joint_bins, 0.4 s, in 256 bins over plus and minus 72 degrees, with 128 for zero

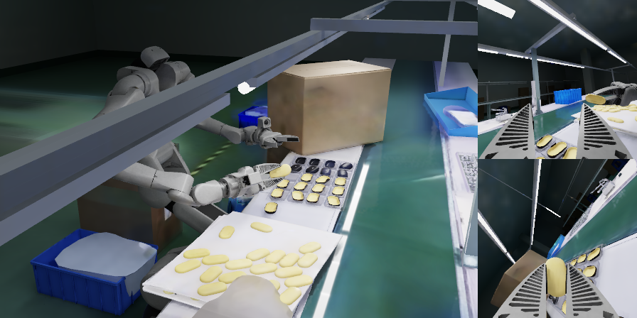R joints -78 -73 -31 -100 115 -18 37, 552 -125 173, 55 83 0, 42 -28 -86, 35. L joints 111 40 -4 -106 -40 -24 -38, 499 166 192, 70 -69 18, -69 -72 -10, 90. Camera 971 -1660 803, -33 88 -34, 94 35 0

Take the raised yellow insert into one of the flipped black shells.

125 135 127 123 149 121 123 53 116 118 138 141 126 117 112 191
